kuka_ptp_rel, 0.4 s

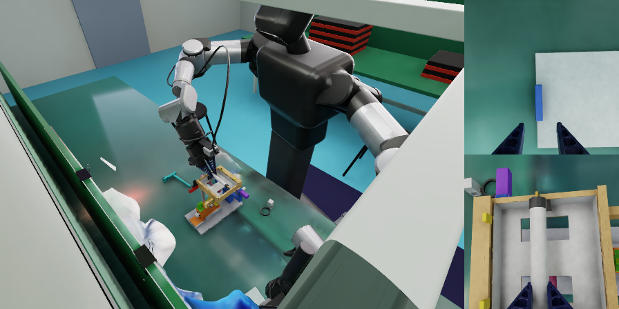R joints -90 -46 86 -83 58 -58 34, 358 0 181, -23 50 -83, 97 22 -14, 13. L joints -39 77 -59 -73 82 34 78, 435 483 60, 43 2 -90, 4 -100 -1, 29. Camera 644 618 871, -39 -65 -65, -86 51 0

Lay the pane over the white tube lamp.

R: GRIP(0.0)
L: PTP_REL {A1 -0.05, A2 -0.85, A3 0.39, A4 1.95, A5 2.01, A6 0.21, A7 2.34}
L: GRIP(27.9)
